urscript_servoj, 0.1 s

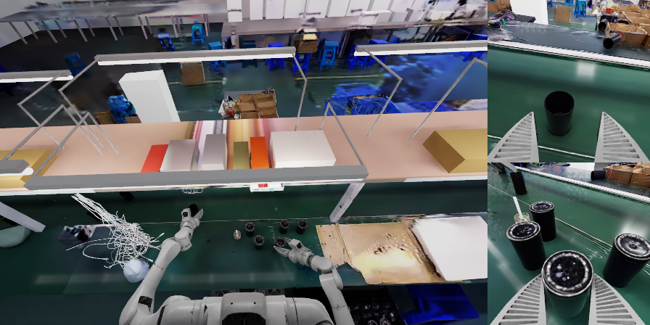R joints -114 -29 24 -138 10 -39 46, 374 -213 76, 57 52 -64, 66 -75 -1, 69. L joints 81 51 -1 -125 -84 39 49, 577 342 127, 77 9 -63, 16 -98 6, 98. Camera -46 -21 1320, 66 1 -75, -2 -100 -3
servoj([-1.9979, -0.5058, 0.4184, -2.4115, 0.1777, -0.6749, 0.7966]) # right
rq_move(108) # right
servoj([1.4122, 0.8938, -0.0224, -2.1775, -1.4574, 0.6854, 0.8506]) # left
rq_move(48) # left

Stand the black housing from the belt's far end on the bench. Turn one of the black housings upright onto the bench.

servoj([-1.9994, -0.5039, 0.4105, -2.3968, 0.1710, -0.6569, 0.7925]) # right
rq_move(194) # right
servoj([1.4060, 0.9035, -0.0080, -2.1703, -1.4237, 0.6826, 0.8458]) # left
rq_move(46) # left
